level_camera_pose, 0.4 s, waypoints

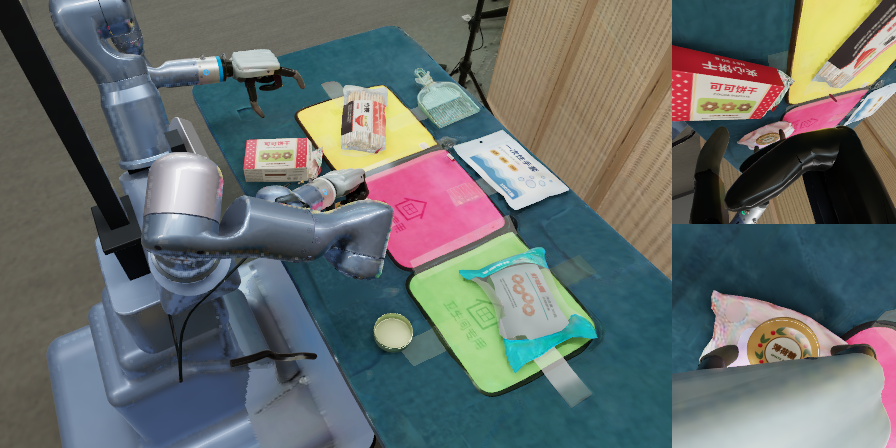R 16 893 744, -1 100 -2, 36 2 93, 92, tips -13 73 137, -18 151 143, -28 81 97, -43 83 85, -58 80 72. L -134 790 1004, 55 75 -37, 80 -33 50, 103, tips 14 64 142, 19 156 142, 37 80 103, 46 81 82, 59 86 68. Camera 934, 0 78 62, 100 0 0
R504723436499600498536502593092t500500500i500500500m500500500r500500500l500500500 L467697501555575463580467550103t500500500i500500500m500500500r500500500l500500500

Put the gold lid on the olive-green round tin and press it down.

R504724436499600498536502593090
